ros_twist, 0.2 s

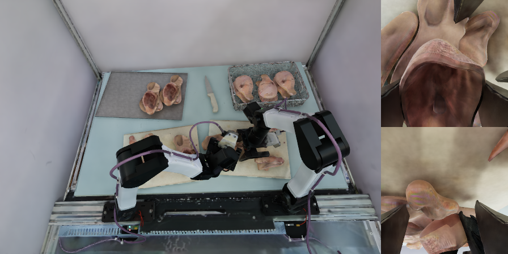R 234 -152 23, -6 17 -98, -99 -13 4, 83. L 220 -83 28, 73 -38 -56, -48 -88 -3, 76. Camera -200 16 931, 53 4 -85, -2 -100 -6

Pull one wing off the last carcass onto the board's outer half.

right_twist: {linear: {x: -0.003, y: -0.003, z: 0.000}, angular: {x: -0.02, y: 0.01, z: 0.00}}
right_gripper: {position: 0.083}
left_twist: {linear: {x: 0.000, y: 0.000, z: 0.000}, angular: {x: 0.00, y: 0.00, z: 0.00}}
left_gripper: {position: 0.054}
